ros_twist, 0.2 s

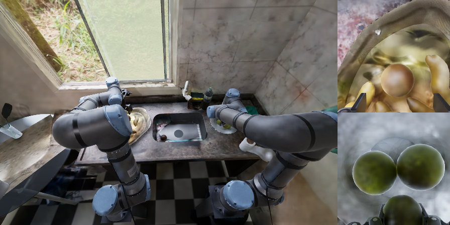R 512 -402 184, -1 0 -100, -97 -25 1, 45. L 597 350 236, 0 0 -100, -26 -97 0, 88. Camera -100 15 1060, 64 -2 -77, -3 -100 -1

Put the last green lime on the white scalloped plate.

right_twist: {linear: {x: -0.001, y: 0.001, z: -0.017}, angular: {x: 0.00, y: 0.00, z: 0.00}}
right_gripper: {position: 0.004}
left_twist: {linear: {x: 0.000, y: 0.000, z: 0.000}, angular: {x: 0.00, y: 0.00, z: 0.00}}
left_gripper: {position: 0.088}
